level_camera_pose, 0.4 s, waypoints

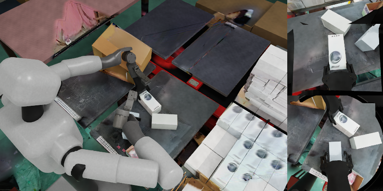R -65 1073 610, 12 85 51, 98 0 -22, 72. L 5 1126 792, 34 82 -45, -80 0 -60, 60. Camera 1176, 0 82 58, 100 0 0
R484768403512585551598500478072 L501781448534582455420500440060

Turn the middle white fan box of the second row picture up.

R484768403512585551597500478072 L496778451542582462432500427020
